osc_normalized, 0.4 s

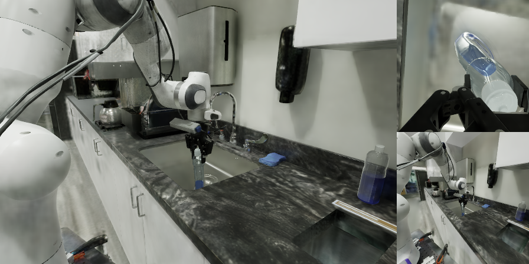R 609 39 50, 0 1 -100, 19 98 1, 52. Camera -101 -449 411, 79 55 -27, 57 -82 0

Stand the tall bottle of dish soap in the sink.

[0.003, 0.001, 0.075, 0.000, 0.000, 0.000, -0.99]
